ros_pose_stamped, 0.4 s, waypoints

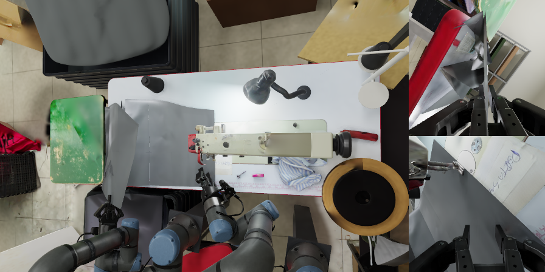R 276 197 30, 53 49 -69, -50 -48 -72, 40. L 103 588 101, 96 17 -23, 9 58 81, 9. Camera 464 -140 1218, -3 29 -96, 13 -95 -29
right_pose: {position: {x: 0.2758, y: 0.1966, z: 0.0302}, orientation: {x: -0.845, y: 0.363, z: -0.158, w: 0.358}}
right_gripper: {position: 0.0398}
left_pose: {position: {x: 0.1029, y: 0.5883, z: 0.1006}, orientation: {x: 0.309, y: 0.721, z: 0.342, w: 0.518}}
left_gripper: {position: 0.0091}

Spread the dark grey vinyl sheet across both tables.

right_pose: {position: {x: 0.2764, y: 0.1831, z: 0.0283}, orientation: {x: -0.846, y: 0.365, z: -0.157, w: 0.355}}
right_gripper: {position: 0.0399}
left_pose: {position: {x: 0.1030, y: 0.5881, z: 0.1007}, orientation: {x: 0.309, y: 0.721, z: 0.342, w: 0.518}}
left_gripper: {position: 0.0000}
